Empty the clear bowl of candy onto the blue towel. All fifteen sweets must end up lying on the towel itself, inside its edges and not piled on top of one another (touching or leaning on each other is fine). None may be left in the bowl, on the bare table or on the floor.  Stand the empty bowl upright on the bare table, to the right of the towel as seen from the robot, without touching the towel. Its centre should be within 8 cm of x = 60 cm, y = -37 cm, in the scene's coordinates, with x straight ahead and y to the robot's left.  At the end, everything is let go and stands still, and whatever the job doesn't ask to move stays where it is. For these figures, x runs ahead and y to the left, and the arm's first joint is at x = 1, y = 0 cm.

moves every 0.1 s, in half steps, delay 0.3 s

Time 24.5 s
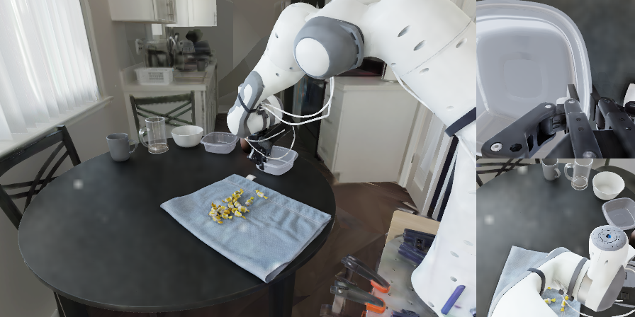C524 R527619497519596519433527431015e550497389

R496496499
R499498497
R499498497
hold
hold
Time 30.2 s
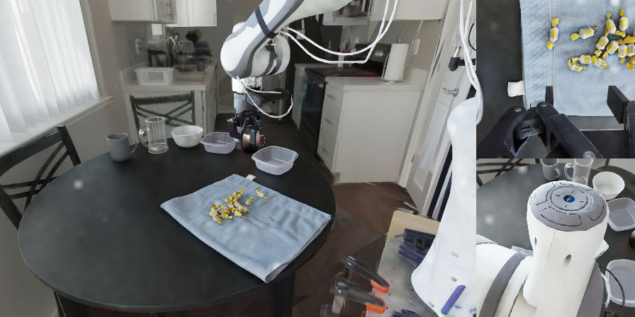C524 R505582451501600501431501428059e573465367

R435562451
R438558454
R452544468
R458538475497502501495
R461532480497502501495
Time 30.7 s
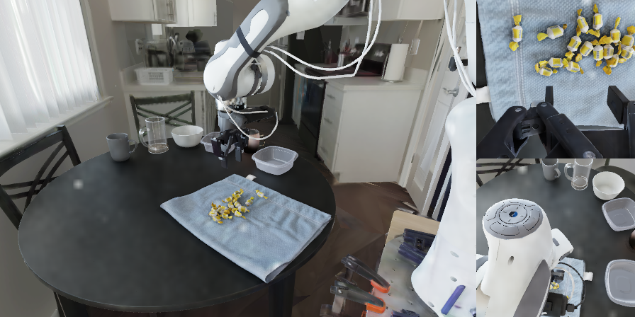C524 R495591442501600501431501428059e567468366

R462528483
R464526483
R467524487
R470522488
R473522492
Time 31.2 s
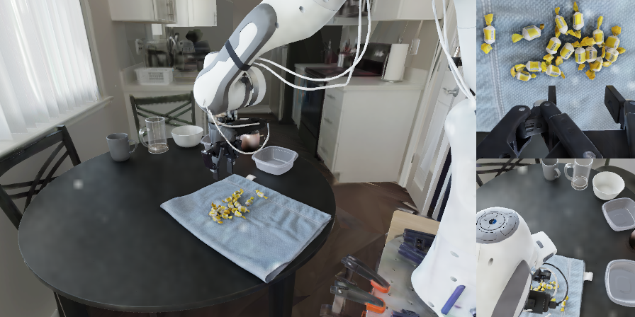C524 R489597436501600501431501428054e562471365

R473520492
R475520492
R476520490
R479516494
R483512495
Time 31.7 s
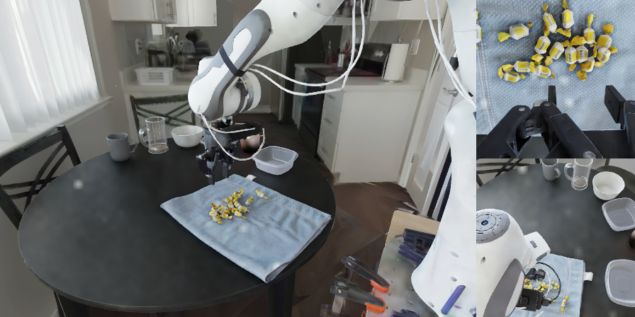C524 R486600434501600501431501428054e560473364

R486510499
R487508499
R487508499
R487508499
R489508500
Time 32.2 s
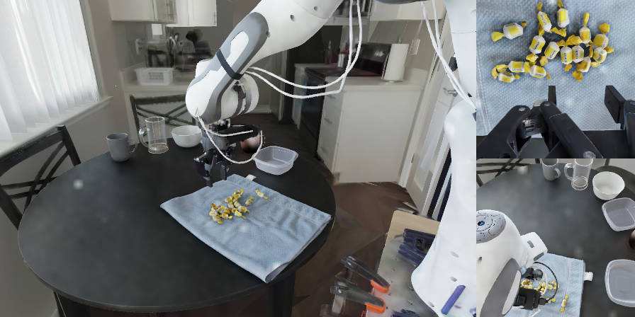C524 R485601433501600501431501428054e559474364

R493508502
R497504501
hold
hold
R504496501
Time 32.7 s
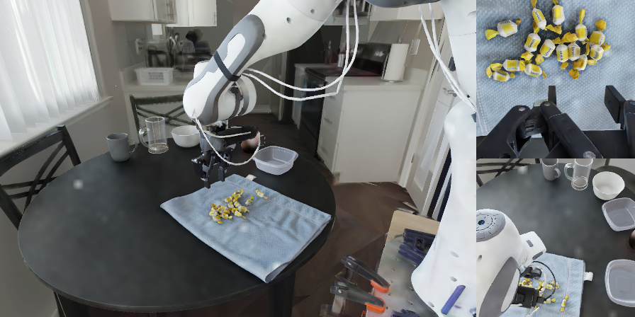C524 R483602433500600501430501428054e558474364

R503496499
R503498497
R502498494
R502498494
R503498497
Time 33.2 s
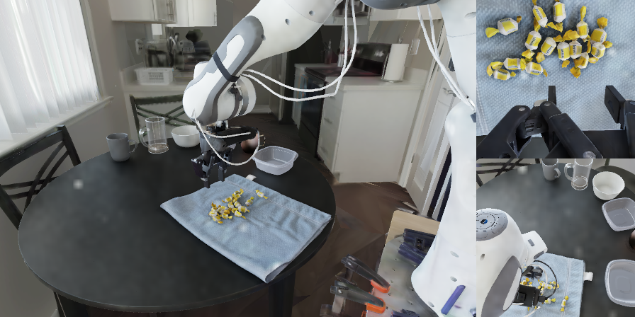C524 R483602433500600501430501429054e558475365

R503496499
R503496499
hold
hold
hold
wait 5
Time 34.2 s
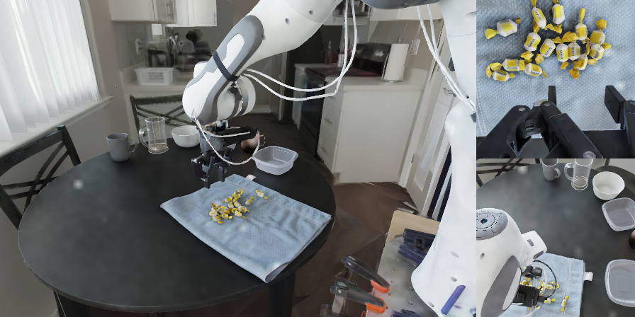C524 R483602433500600500430500428054e558475365

hold
hold
hold
hold
hold
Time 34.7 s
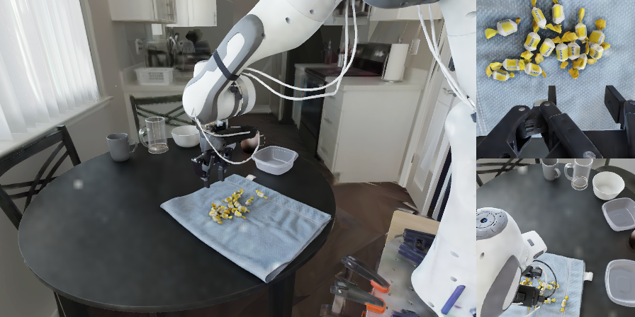C524 R483602433500600500430500428054e558475365

hold
hold
hold
hold
hold
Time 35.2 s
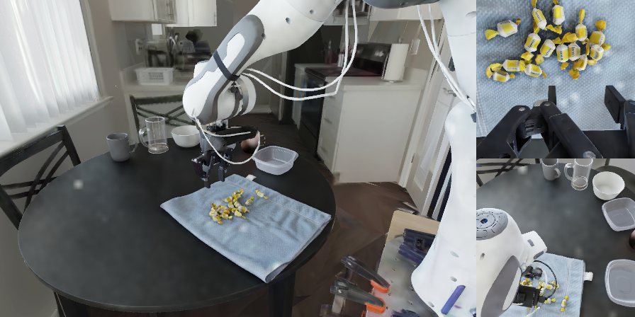C524 R483602433500600500430500428054e558475365

hold
hold
hold
hold
hold
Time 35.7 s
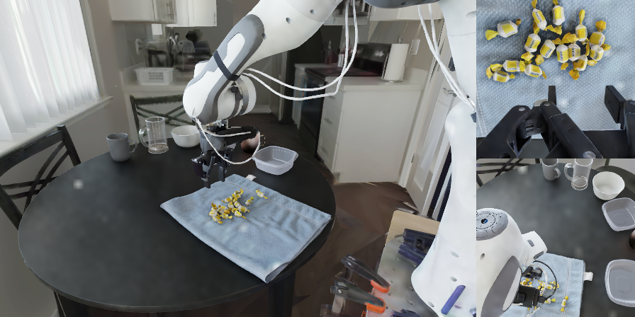C524 R483602433500600500430500428054e558475365

done
